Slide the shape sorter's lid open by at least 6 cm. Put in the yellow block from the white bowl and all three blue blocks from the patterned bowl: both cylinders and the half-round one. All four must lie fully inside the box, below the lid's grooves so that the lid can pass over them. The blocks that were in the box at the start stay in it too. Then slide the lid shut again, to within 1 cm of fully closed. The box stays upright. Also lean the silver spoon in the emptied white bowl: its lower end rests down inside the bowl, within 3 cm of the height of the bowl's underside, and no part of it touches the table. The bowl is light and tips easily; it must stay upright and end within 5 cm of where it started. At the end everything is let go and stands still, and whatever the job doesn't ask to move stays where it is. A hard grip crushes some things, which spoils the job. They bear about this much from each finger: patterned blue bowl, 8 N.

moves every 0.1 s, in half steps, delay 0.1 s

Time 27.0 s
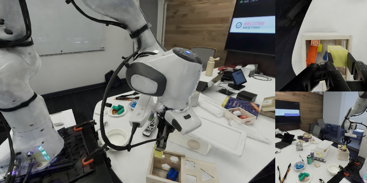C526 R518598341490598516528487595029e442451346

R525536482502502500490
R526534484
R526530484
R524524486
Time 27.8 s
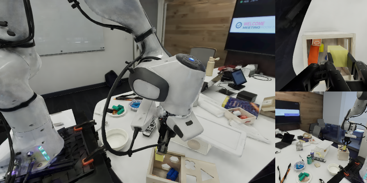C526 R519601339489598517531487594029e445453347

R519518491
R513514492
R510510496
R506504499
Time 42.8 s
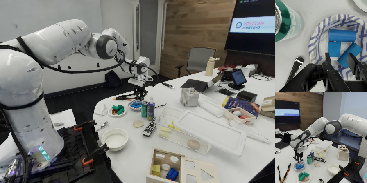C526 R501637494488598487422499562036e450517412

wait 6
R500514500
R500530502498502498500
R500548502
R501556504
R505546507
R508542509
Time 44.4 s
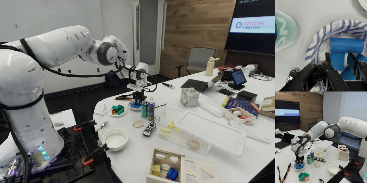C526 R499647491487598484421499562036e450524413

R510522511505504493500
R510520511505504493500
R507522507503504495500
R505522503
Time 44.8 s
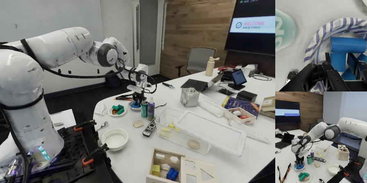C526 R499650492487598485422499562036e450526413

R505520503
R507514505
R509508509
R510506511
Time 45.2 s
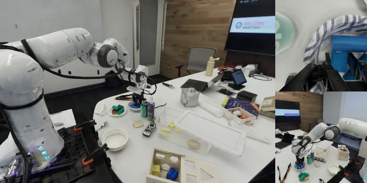C526 R498652491487598485422499562036e450527413

R510504511503502495500
R510504511503502495500
R509504509
R507502505
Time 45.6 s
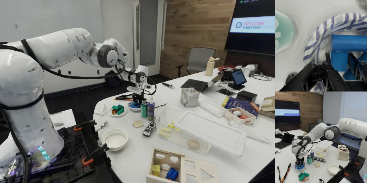C526 R499652491488598486422500563036e450527413

R505502505
R503500504
hold
hold
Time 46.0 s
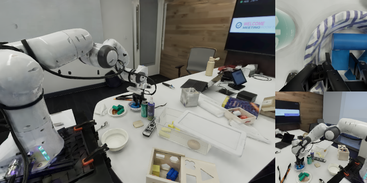C526 R499652492489598486422500563036e450528413

hold
hold
R500500500500500500465
R498500500500500500465
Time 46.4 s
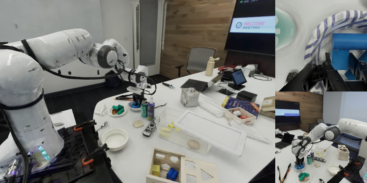C526 R499652492489598486422500563034e450528413

R498500500500500500468
R498500498500500500472
R500500498500500500472
R500500498500500500472
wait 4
R497486496
R497472496
R497464496498502502490
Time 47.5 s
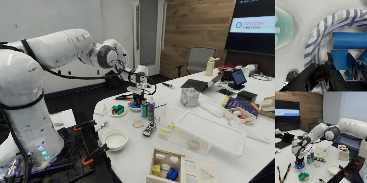C526 R500652493490599487422500563029e450528413

R497458494
R496436490498508502490
R495414485499514504490
R499384470499520504490
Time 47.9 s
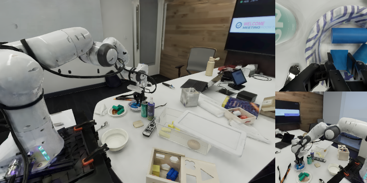C526 R501648494491599488424501564029e450524413

R501360455501526506490
R499362433501526508490
R494374416503524508490
R488398403503522508490
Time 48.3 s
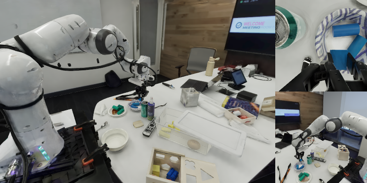C526 R505632491490599490431500573029e451510410

R481418396503522506490
R478432390501520506490
R476440390503520506490
R476444390503520506490
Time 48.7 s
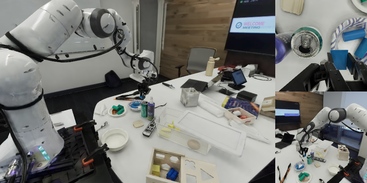C526 R508622479488599493440499580029e452493404

R478448392505520505490
R480454392505520505490
R481458394505518505490
R481462394505518503490
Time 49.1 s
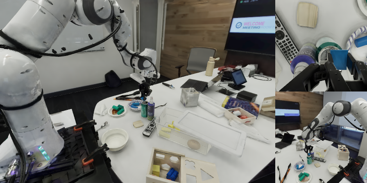C526 R509617464487599495448498586029e451482397

R483466395507518503490
R483468397507516503490
R484470399507516503490
R484472399507514503490
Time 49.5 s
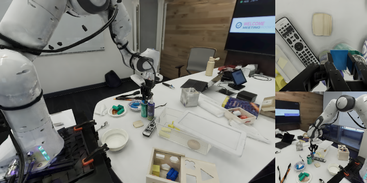C526 R510615449487599497458497591029e451474390

R484474401507514503490
R484474403509514503490
R487476405509514503490
R489474405509514503490
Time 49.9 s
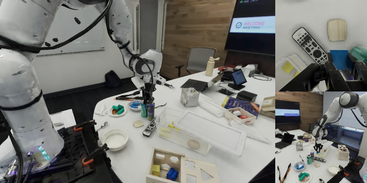C526 R511615434486599500468496595029e450469384

R489474407509512503490
R489474407509512503490
R489476409509512503490
R492476410508514501490
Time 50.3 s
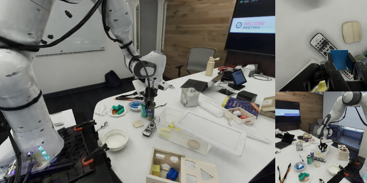C526 R513614419485599503477494597029e450465377

R492476410508514501490
R492476412508512501490
R492476412508512501490
R494476414508512501490
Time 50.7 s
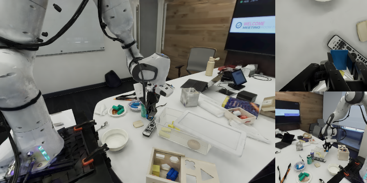C526 R514613404486599506487493599029e450462371

R494476414508512499490
R496476415510514498490
R496476415510514498490
R496478415508512499490
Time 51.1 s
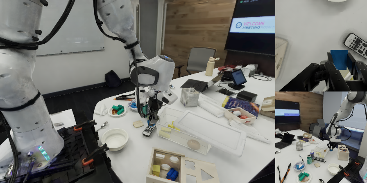C526 R515613389486599509497491600029e450459365

R498478415508512499490
R499478417508512499490
R499478419510514498490
R501478419510514498490
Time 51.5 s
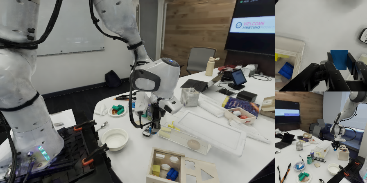C526 R516612374487599511507490599029e450458360

R501478419508512499490
R501478421508512499490
R502478423510512498490
R500478423510512500490
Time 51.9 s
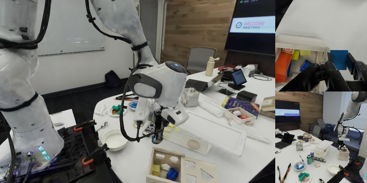C526 R518612359489598513516489598029e451457354

R499478429510512500490
R496478452510508500490
R499482466510504500490
R500486478510502500490
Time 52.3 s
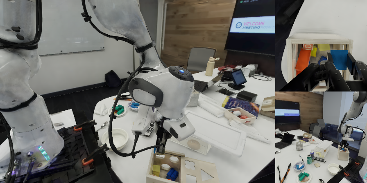C526 R519611346490598515525488596029e451457350

R501488482510502500490
R503490483508502501490
R504490487508500501490
R505496495508500501490
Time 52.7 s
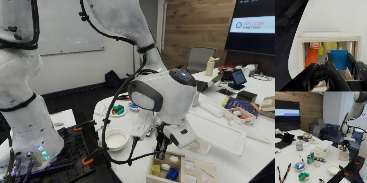C526 R519611341491598516529487595029e452457348

R505502503508498501490
R505508505508498501490
R507512507508498501490
R509514505508498499490
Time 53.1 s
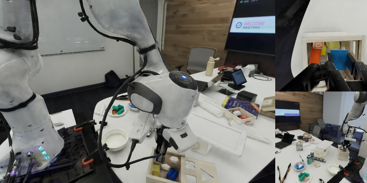C526 R518612339491598517531486594029e452458347

R511510506508498499490
R513506508506496499490
R514500512506496497490
R514498514506494497490
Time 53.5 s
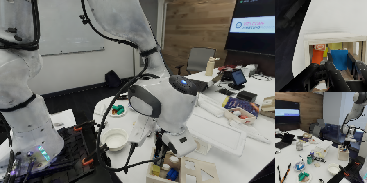C526 R518614338491598518532486594029e453459347

R514498514506494497490
R514498514506494497490
R512498510506496499490
R507498505
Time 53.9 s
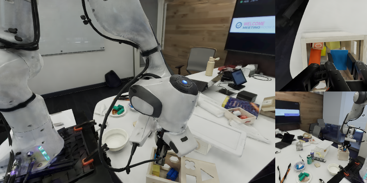C526 R519614339492598519531484594029e454459347

R501500504
hold
R496500503
hold
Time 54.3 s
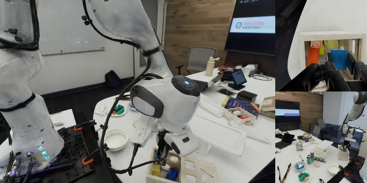C526 R519614340491598520530483594029e454459346

hold
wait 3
R502512502
R505526505
R504548510
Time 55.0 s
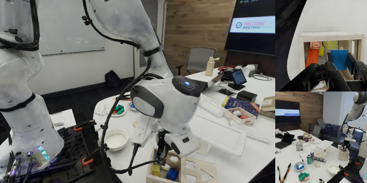C526 R519614340491597521530482594029e455460346

R502566512
R503556506
R505556503
R506550501495500497490
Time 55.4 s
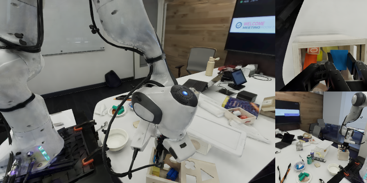C526 R518621343490597522530482594029e459463347

R506546501495500495490
R506534499495500495490
R504530497
R502526498
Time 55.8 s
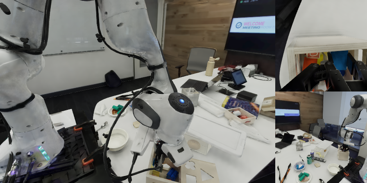C526 R518627344490597522530482594029e463467347

R502524498
R500520498
R500520498
R500520498
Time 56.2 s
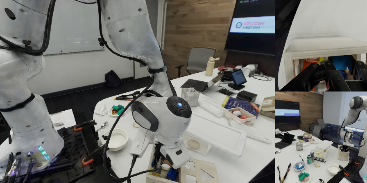C526 R518630344490597522530482594029e465469347

R500522498
R500520498
R499514496
R499510496
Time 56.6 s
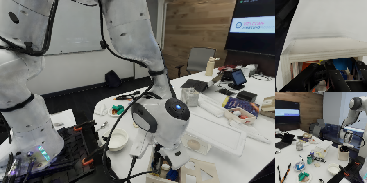C526 R518632345491597522530482594029e466470347

R499506496
R499504496
R499504496498500498514
R499504496498500498507
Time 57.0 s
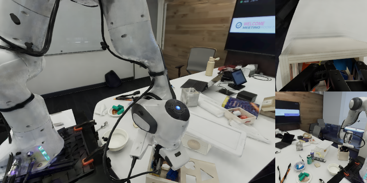C526 R518633345491597521530482594029e467471347

R499502496498500498507
hold
hold
R496498499
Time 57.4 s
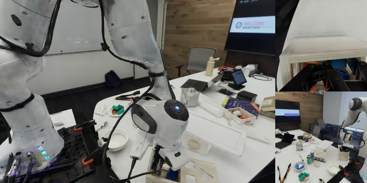C526 R518634344492598520530483594036e467471347

R496498499
R496498499
R496498501
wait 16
R497484496
R497466492
R498446488
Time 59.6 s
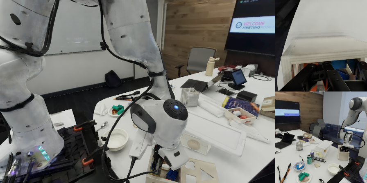C526 R518633344492598520530483594036e466470347

R498432486
R496436488
R495444493
R491438506495504507500
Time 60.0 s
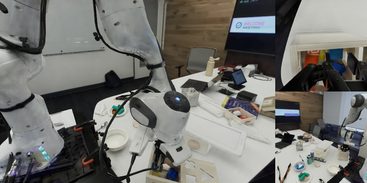C526 R519625343494598521529482594036e461465347

R490428516493506507500
R488430540493506507500
R488432561493506505500
R482450574493508505500
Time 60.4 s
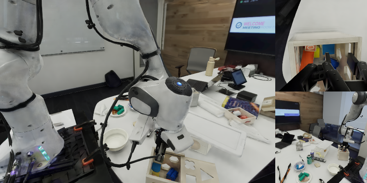C526 R519616346494598519531484594036e455460349

R477466581491508508500
R475484583491508508500
R477494581489508506500
R480502578488508504500
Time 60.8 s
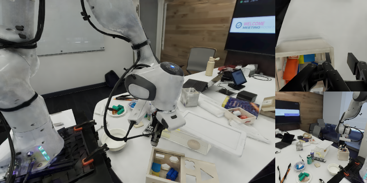C526 R517611360493598517534486593036e449456354

R484506578488508502500
R488508577488508502500
R488508579488510502500
R491510581488510502500
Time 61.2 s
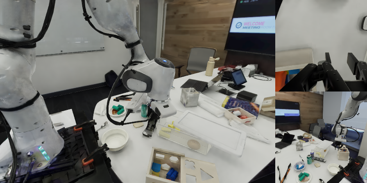C526 R513611373492599514537490592036e447456360

R493512582488508502500
R493516582488508502500
R497518584488508502500
R502520585488508500500
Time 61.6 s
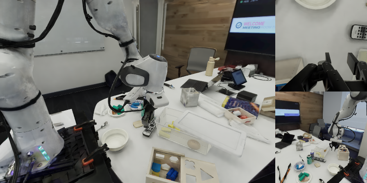C526 R510611387491599511540493591036e444456365

R506522586488508500500
R508524588488508500500
R508524588488508500500
R508526588488508502500
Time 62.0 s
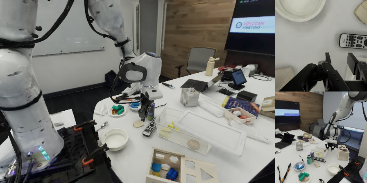C526 R507611401491599508543496590036e443457371

R508526588486508502500
R506526588486510502500
R506526588486510504500
R506524588486508504500
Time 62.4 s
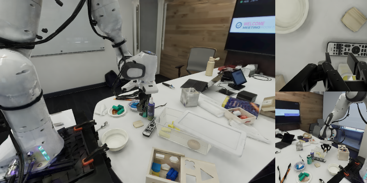C526 R505613415491599506546499589036e442460378

R506524586486508502500
R508524586484508503500
R506526586484508503500
R508526586484508503500
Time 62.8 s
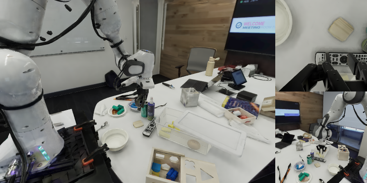C526 R502614429491599504549501587036e441463385

R508526586484508503500
R510528586484508503500
R510528586484508501500
R510528586482508501500
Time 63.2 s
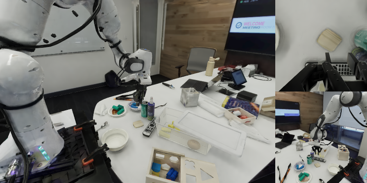C526 R500615443489599501551505586036e440467391

R508528586482508501500
R508528588482508499500
R510530588482508499500
R510530588482508499500
